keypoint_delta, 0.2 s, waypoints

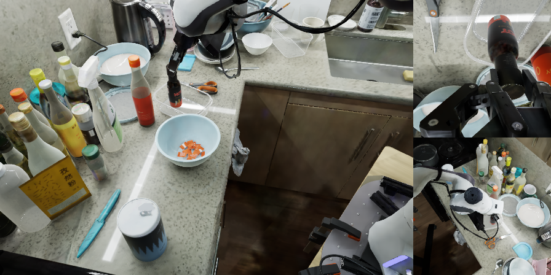R -105 512 755, -35 93 8, -22 0 -98, 34. Camera 666, 0 74 67, 100 0 0

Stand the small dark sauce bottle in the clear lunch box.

R501504499490498467505498533
